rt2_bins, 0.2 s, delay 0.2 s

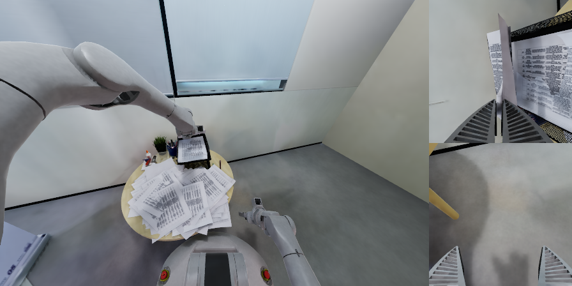R 425 -227 -89, 49 0 -87, -2 -100 -1, 119. L 807 208 313, 82 19 -54, -53 -12 -84, 8. Base. Camera 47 24 756, 82 -2 -58, -1 -100 2

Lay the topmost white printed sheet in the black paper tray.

0 128 128 128 128 128 128 3 122 128 121 128 129 127 244 128 128 128
